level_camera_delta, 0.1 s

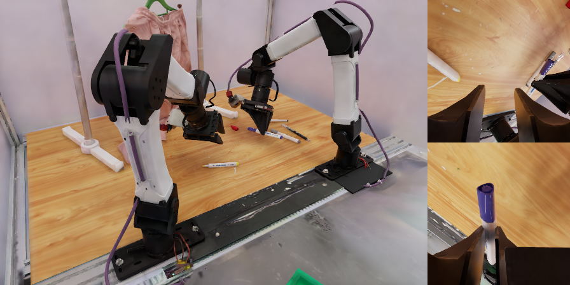R 162 472 851, -24 89 -40, 44 46 77, 12. L 13 443 760, 22 81 54, 16 -57 80, 31. Camera 532, 0 52 85, 100 0 0

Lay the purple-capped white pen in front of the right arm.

R529496521514503498488 L491504494487490505501
